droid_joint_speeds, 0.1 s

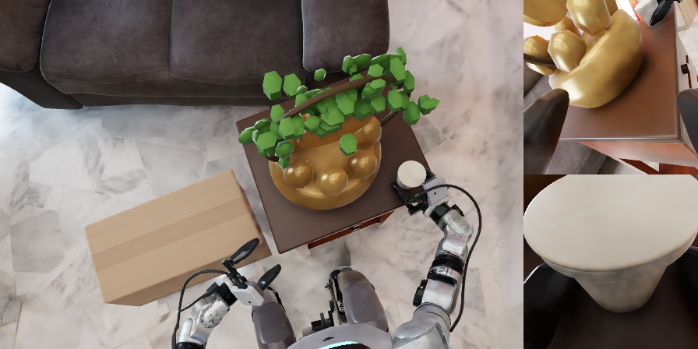R joints -14 -25 -37 52 1 -13 55, 327 -312 765, 92 23 -31, 23 -97 -2, 70. L joints -5 60 -38 -1 -7 -41 -13, 241 68 856, 46 -88 -12, -72 -29 -63, 77. Camera 135 14 1859, 27 1 -96, -29 -95 -9

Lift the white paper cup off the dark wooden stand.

[0.06, 0.04, 0.02, -0.17, -0.02, 0.09, -0.05, 0.19, 0.00, 0.00, 0.00, 0.00, 0.00, 0.00, 0.00, 0.00]
